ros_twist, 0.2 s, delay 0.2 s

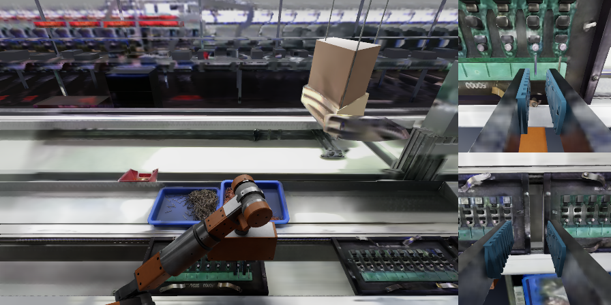R 394 -682 111, 26 0 -96, 0 -100 0, 33. L 382 -27 38, 1 1 -100, 0 -100 -1, 14. Base. Camera 53 2 607, 85 -1 -53, -1 -100 0

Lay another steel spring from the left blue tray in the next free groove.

right_twist: {linear: {x: 0.000, y: 0.000, z: 0.000}, angular: {x: 0.00, y: 0.00, z: 0.00}}
right_gripper: {position: 0.034}
left_twist: {linear: {x: -0.003, y: 0.007, z: 0.038}, angular: {x: 0.03, y: 0.03, z: 0.02}}
left_gripper: {position: 0.014}
cmd_vel: {linear: {x: 0.000, y: 0.000}, angular: {z: 0.00}}
